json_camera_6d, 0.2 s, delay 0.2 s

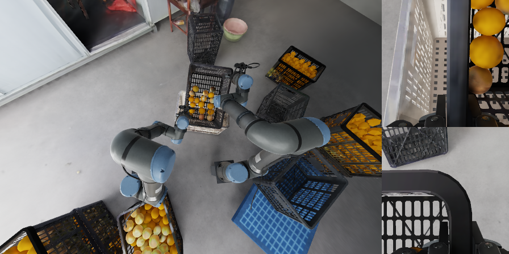R 318 -408 940, 0 -50 87, 99 12 6, 18. L -57 -111 1022, -2 -29 96, 99 11 6, 18. Camera 1326, 6 -32 -95
{"right": {"position": [0.318, -0.408, 0.940], "rotation": [0.132, -0.860, -0.493, 0.991, 0.116, 0.063], "gripper": 0.018}, "left": {"position": [-0.057, -0.111, 1.022], "rotation": [0.126, -0.950, -0.284, 0.992, 0.114, 0.060], "gripper": 0.018}}

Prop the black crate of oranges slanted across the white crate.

{"right": {"position": [0.319, -0.404, 0.944], "rotation": [0.131, -0.863, -0.487, 0.991, 0.122, 0.051], "gripper": 0.038}, "left": {"position": [-0.056, -0.109, 1.023], "rotation": [0.134, -0.949, -0.285, 0.991, 0.123, 0.056], "gripper": 0.038}}
